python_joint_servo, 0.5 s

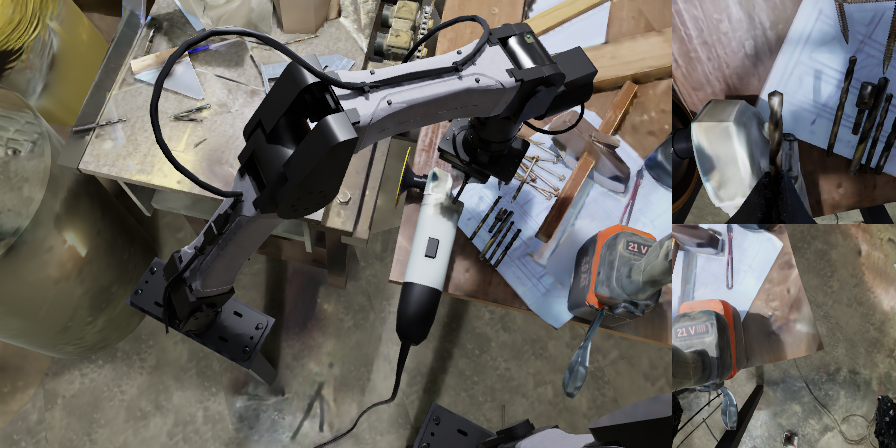R joints -41 90 110 -89 -17 -37, 273 -394 302, 44 2 -90, -1 -100 -2, 94. L joints -39 125 114 -77 -1 -36, 334 -38 103, 2 0 -100, -6 -100 0, 5. Camera -70 -31 801, 33 17 -93, 46 -89 0
right.servo_j([-0.714, 1.579, 1.920, -1.562, -0.303, -0.649])
right.gripper.move(0.094)
left.servo_j([-0.682, 2.184, 1.981, -1.349, -0.009, -0.630])
left.gripper.move(0.005)

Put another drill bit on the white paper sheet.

left.servo_j([-0.768, 2.422, 2.249, -1.403, -0.004, -0.624])
left.gripper.move(0.000)
